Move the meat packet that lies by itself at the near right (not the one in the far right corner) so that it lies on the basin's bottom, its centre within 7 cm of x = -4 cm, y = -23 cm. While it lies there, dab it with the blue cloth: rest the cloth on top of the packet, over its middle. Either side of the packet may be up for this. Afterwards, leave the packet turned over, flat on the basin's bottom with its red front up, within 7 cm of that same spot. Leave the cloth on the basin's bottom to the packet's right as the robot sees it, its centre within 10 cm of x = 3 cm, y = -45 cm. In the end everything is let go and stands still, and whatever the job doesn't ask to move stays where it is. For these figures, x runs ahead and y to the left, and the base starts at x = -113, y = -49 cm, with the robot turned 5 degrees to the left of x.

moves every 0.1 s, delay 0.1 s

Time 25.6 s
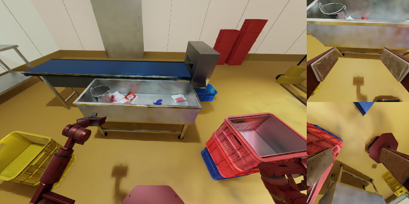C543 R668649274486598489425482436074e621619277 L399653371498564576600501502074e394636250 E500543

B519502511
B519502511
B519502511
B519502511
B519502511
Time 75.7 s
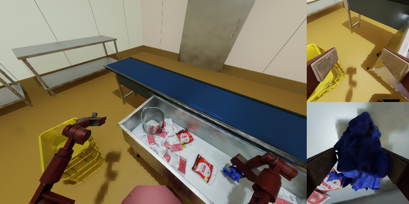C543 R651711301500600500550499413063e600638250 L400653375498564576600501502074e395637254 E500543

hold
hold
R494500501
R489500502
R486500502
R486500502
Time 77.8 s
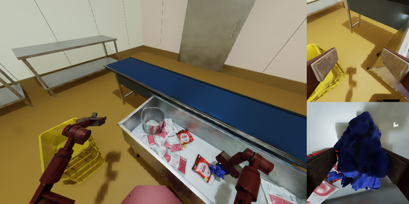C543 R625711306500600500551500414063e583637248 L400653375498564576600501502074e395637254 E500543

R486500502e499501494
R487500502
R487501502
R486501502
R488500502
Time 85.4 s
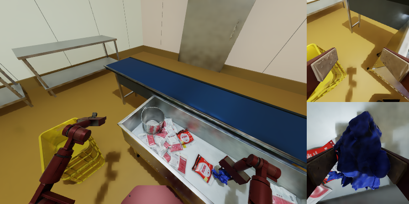C543 R631712298500600500551499414063e596640235 L400653375498564576600501502074e395637254 E500543

R513501494e512500495
R510501495
R510500495
R511500494
R513501494
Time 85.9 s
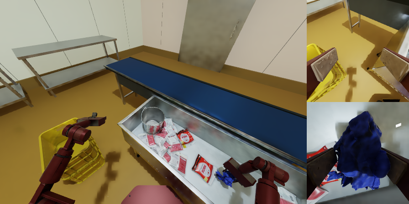C543 R636713295500600500551500414063e600640233 L400653375498564576600501502074e395637254 E500543

R513501494
R512500494
R512501494
R513501494
R510500496
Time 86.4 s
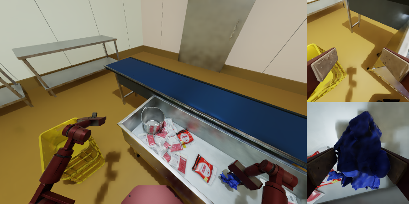C543 R643713292500600499551499414063e604640232 L400653375498564576600501502074e395637254 E500543

R510501496
R512502494
R512502494
R512502494
R512502494
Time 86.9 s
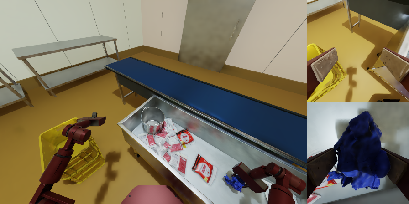C543 R650714288500600499551499414063e608640230 L400653375498564576600501502074e395637254 E500543

R513502494
R512502494
R510506495
R509509496
R508509496
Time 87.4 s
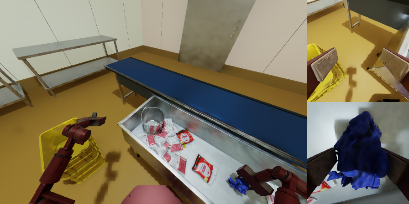C543 R656717286500600499551499414063e611639230 L400653375498564576600501502074e395637254 E500543

R508509496
R507509497
R506507497
R504504498
R503505499
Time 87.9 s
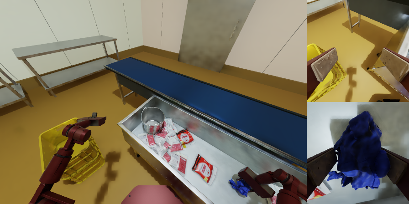C543 R659721284500600499551499414063e613639230 L400653375498564576600501502074e395637254 E500543

R502507499
R502507500
R502506500
R501506499
R501505499
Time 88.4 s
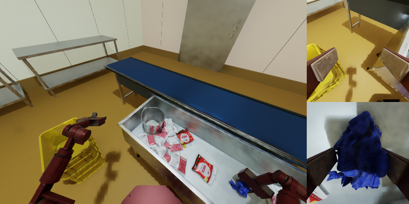C543 R660724284500600499551499414063e614639230 L400653375498564576600501502074e395637254 E500543

R501504499
R501504500
R501504500
R500503500
R500503500
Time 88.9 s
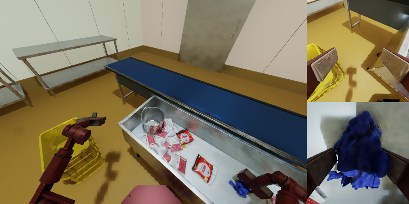C543 R660726283500600499551499414063e614639230 L400653375498564576600501502074e395637254 E500543

R500503500
R500503500
R500503500
R500502500
R500503500
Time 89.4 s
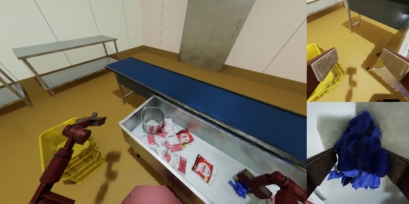C543 R660728284500600500550500414063e614639231 L400653375498564576600501502074e395637254 E500543

R500503500
R500502500
R500503500
R500503500
R500502500
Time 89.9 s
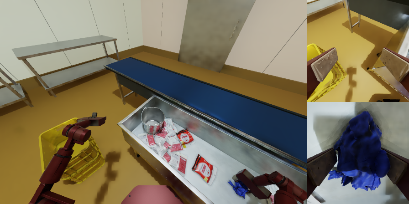C543 R660729284500600500550500414063e614639231 L400653375498564576600501502074e395637254 E500543

R500502500
hold
hold
hold
hold
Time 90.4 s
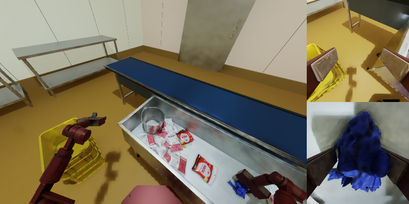C543 R660730284500600500551500414063e615639231 L400653375498564576600501502074e395637254 E500543

hold
R500500499500500500514
R500500500500500500511
hold
hold
hold
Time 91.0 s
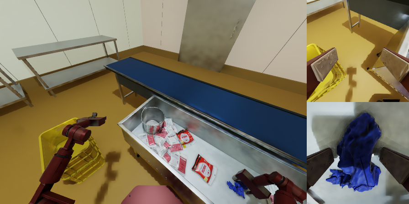C543 R660730284500600500551500414074e615639231 L400653375498564576600501502074e395637254 E500543

hold
hold
hold
R501496500
R500491499
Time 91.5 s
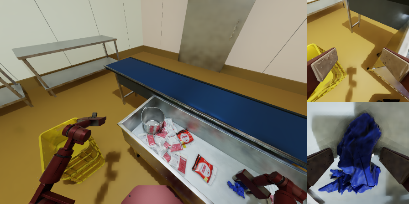C543 R660729284500600500551500414074e615639231 L400653375498564576600501502074e395637254 E500543

R500488499
R500487500
R500487500
R500487499
R500490500
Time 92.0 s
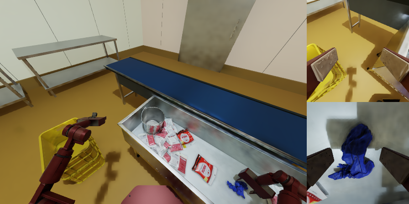C543 R661722284501600500551499414074e615639230 L400653375498564576600501502074e395637254 E500543

R500490500
R501488500
R501487501
R501486501
R501487501
